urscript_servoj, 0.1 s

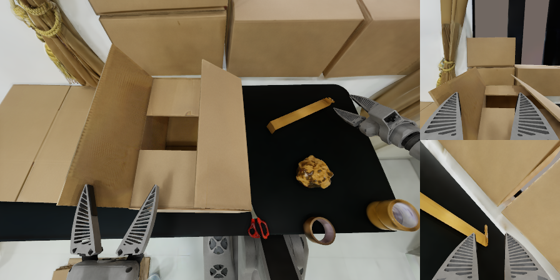R joints -58 -39 -18 -87 -6 -20 19, 732 -296 122, 85 18 -49, 48 -65 59, 59. L joints 137 4 -38 -145 -36 -3 -18, 368 409 352, 100 0 -4, 0 -100 0, 119. Camera 321 238 698, 40 0 -91, 0 -100 0
servoj([-1.0164, -0.6755, -0.3064, -1.5231, -0.0995, -0.3555, 0.3353]) # right
rq_move(129) # right
servoj([2.3943, 0.0692, -0.6676, -2.5244, -0.6253, -0.0547, -0.3215]) # left
rq_move(3) # left

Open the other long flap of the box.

servoj([-1.0763, -0.7266, -0.2470, -1.6690, -0.0713, -0.4436, 0.3680]) # right
rq_move(127) # right
servoj([2.3989, 0.0828, -0.6361, -2.5152, -0.5972, -0.0582, -0.3436]) # left
rq_move(1) # left
